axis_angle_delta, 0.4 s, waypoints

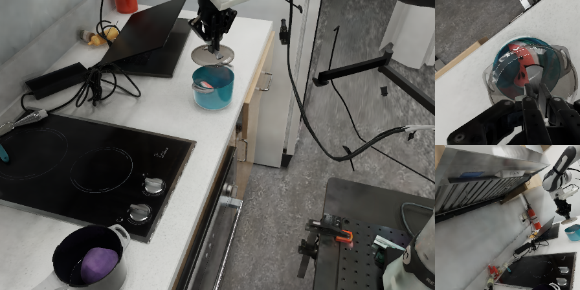R 542 -380 169, 0 1 -100, 58 82 1, 12. Camera 296 437 665, 20 -68 -70, -96 -28 0

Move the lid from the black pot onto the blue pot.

position: -0.2 0.1 -2.3; rotation: -0.13 -0.31 -0.94 0.1; gripper: 0.0
